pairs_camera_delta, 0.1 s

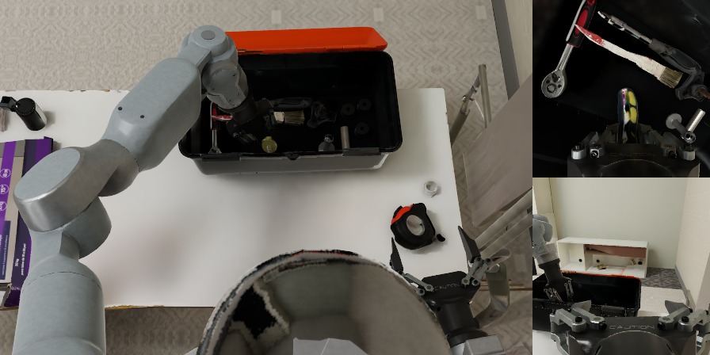R 239 82 996, -15 -79 60, 99 -17 3, 101. L 5 -65 1302, 33 43 84, 83 -55 -5, 28. Camera 1269, 0 -35 -94

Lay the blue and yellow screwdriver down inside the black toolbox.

L: position x=-1 y=-5 z=-5 rotation rx=-0.1 ry=+0.0 rz=+0.0 grip=-27
